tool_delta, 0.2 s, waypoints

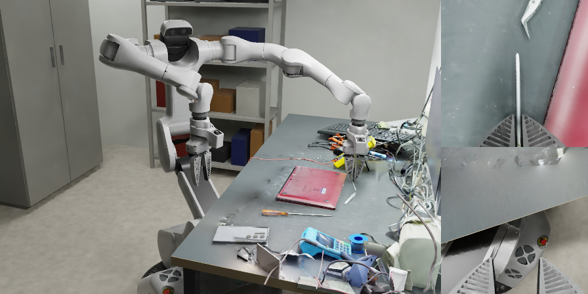R -72 714 1604, 0 100 0, -62 0 -78, 52. L 553 796 1792, 0 100 0, -100 0 10, 5. Base. Camera 810, 0 34 94, 100 0 0

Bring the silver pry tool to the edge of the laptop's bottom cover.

R500500500500500500501 L503503496499500501495 B500500500
